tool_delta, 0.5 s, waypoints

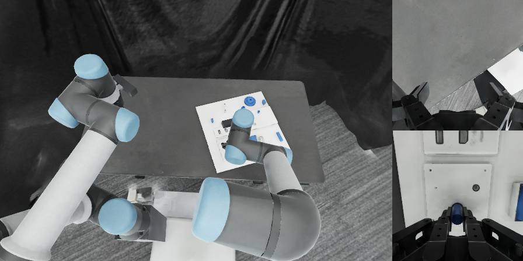R 157 994 413, 0 100 0, 96 0 27, 15. L -290 736 427, -1 100 1, 75 1 -66, 85. Camera 1046, -2 89 46, 100 2 0

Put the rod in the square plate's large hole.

R500500501500500500514 L500500500
